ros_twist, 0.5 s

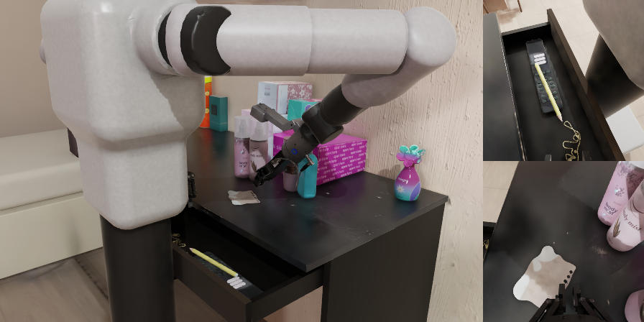R 352 55 42, -6 69 -72, 100 9 0, 9. L 150 113 21, -18 -53 -83, -95 30 1, 43. Camera -311 -697 411, 60 74 -30, 78 -63 0

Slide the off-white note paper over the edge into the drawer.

right_twist: {linear: {x: 0.000, y: 0.000, z: 0.000}, angular: {x: 0.00, y: 0.00, z: 0.00}}
right_gripper: {position: 0.008}
left_twist: {linear: {x: 0.000, y: -0.001, z: 0.000}, angular: {x: 0.00, y: 0.00, z: 0.00}}
left_gripper: {position: 0.044}
